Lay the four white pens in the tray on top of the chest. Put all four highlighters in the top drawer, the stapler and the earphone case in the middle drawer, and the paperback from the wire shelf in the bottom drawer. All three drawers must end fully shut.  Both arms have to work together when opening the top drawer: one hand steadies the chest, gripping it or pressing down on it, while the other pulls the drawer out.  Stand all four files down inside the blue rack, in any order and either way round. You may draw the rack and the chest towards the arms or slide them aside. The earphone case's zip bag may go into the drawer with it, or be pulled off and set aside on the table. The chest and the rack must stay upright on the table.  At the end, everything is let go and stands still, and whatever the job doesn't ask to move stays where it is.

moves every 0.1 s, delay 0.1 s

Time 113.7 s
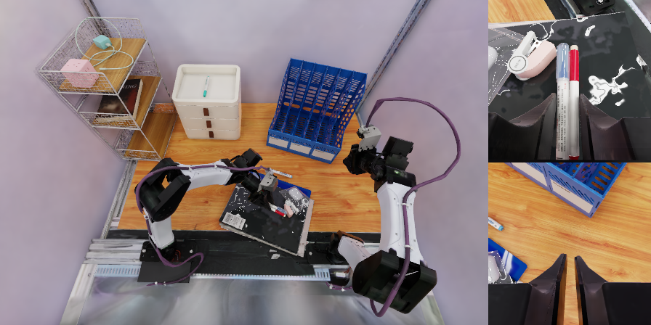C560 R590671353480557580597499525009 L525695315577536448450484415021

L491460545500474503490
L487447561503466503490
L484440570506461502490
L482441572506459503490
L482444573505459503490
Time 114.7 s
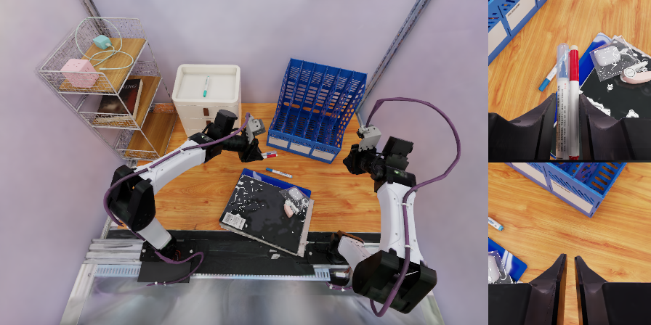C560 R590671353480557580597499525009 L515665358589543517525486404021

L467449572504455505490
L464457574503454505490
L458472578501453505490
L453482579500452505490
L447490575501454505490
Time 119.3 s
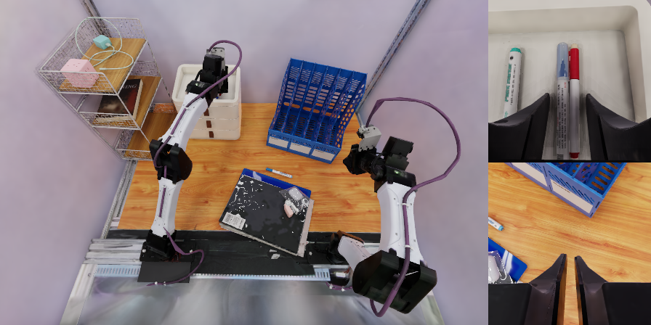C560 R590671353480557580597499525009 L472653438505541591600503493035

L502502503
L502502503
L502502503
L502482504508500498500
L502462506516500497500
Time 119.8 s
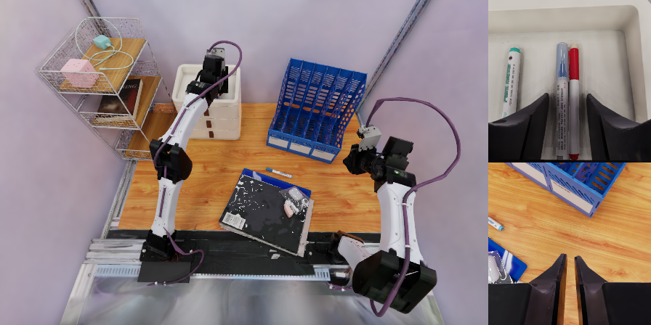C560 R590671353480557580597499525009 L473653438505541591600503493035

L502453493519500497500
L503445480520501497500
L508451462516509499500
L517456453514517500500
L528474440509528501500
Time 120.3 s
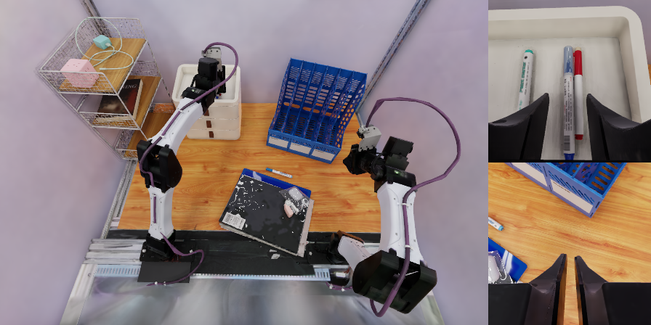C560 R590671353480557580597499525009 L471644429509529595600502490035

L537491432504536503500
L544505433501540504521
L549511437500541504521
L559519442501542504516
L565527443500543504500
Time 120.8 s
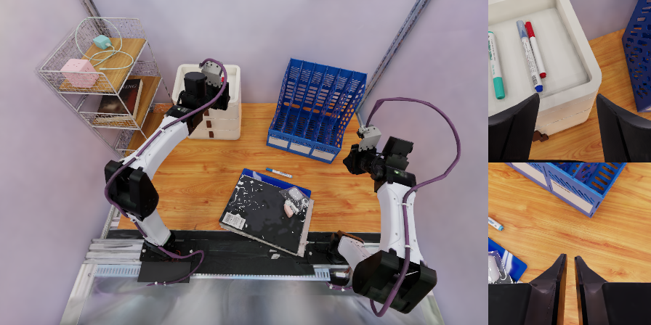C560 R590671353480557580597499525009 L480642407540528587590504457055

L571534443500545504500
L573535443500546504500
L570539444501547504500
L568542445501548503500
L564555448500548504500
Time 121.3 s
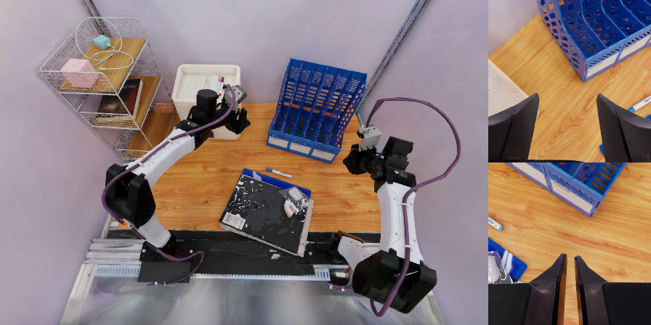C560 R590671353480557580597499525009 L502652387576531557559506419056

L561571452497548505500
L555588453495548507500
L550594452493548507500
L544590451493548506500
L541581450492549505500
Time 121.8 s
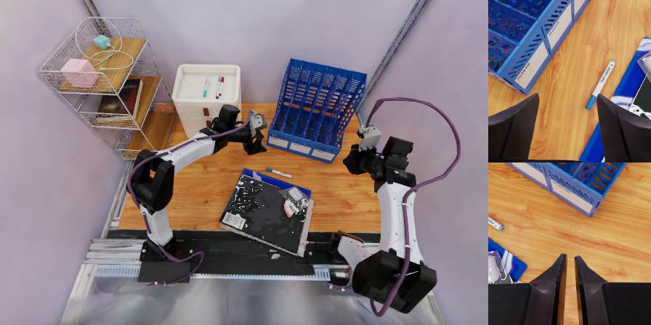C560 R590671353480557580597499525009 L523681371592539506505504400056

L536567463495543502500
L531560473495537500500
L517543478494526499500
L506528479493517500500
L499514477492511500500
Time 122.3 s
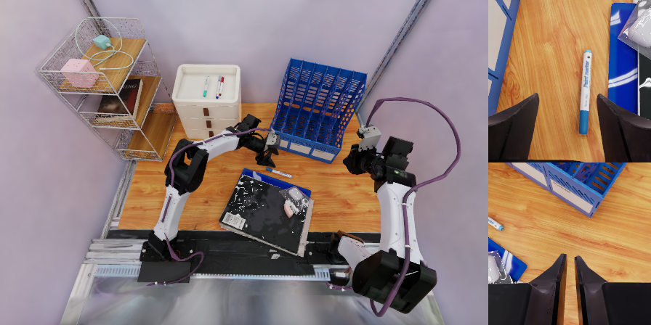C560 R590671353480557580597499525009 L533700367587542474470504405056

L501505481493508499500
L502504484493506499500
L502504485493506499500
L502506486493505500500
L501508488494504501500
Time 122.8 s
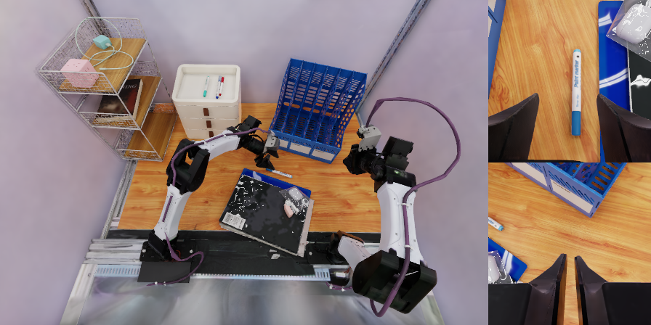C560 R590671353480557580597499525009 L533699365587540470466504406056

L500510491495502502500
L499508495497501501500
L499503499
hold
L499500502
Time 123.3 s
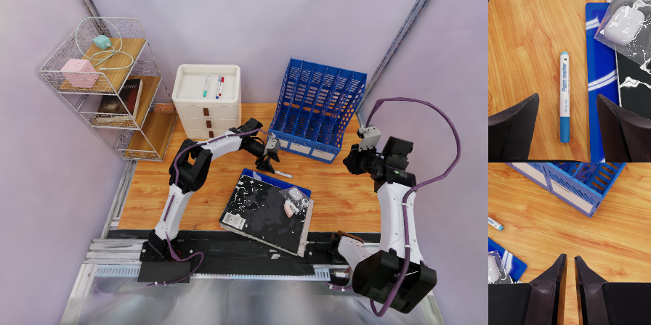C560 R590671353480557580597499525009 L533701362585539465462498407056

L499500502
L499500502
L499500502
L499500502
L499500502
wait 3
